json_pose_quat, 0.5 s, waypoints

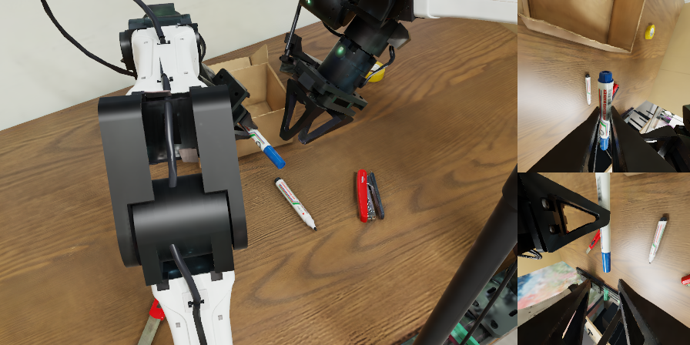R 301 -28 206, -2 64 -77, -1 -77 -64, 38. L 377 10 169, 0 -63 -78, 3 -78 63, 14. Camera -93 260 694, 56 -32 -76, -50 -87 0
{"right": {"position": [0.301, -0.028, 0.206], "rotation": [0.339, -0.941, 0.001, 0.013], "gripper": 0.038}, "left": {"position": [0.377, 0.010, 0.169], "rotation": [0.335, 0.942, 0.012, -0.006], "gripper": 0.014}}

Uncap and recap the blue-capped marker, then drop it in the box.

{"right": {"position": [0.311, -0.014, 0.182], "rotation": [0.338, -0.941, -0.017, 0.002]}, "left": {"position": [0.376, 0.010, 0.166], "rotation": [0.333, 0.943, 0.012, -0.010], "gripper": 0.000}}
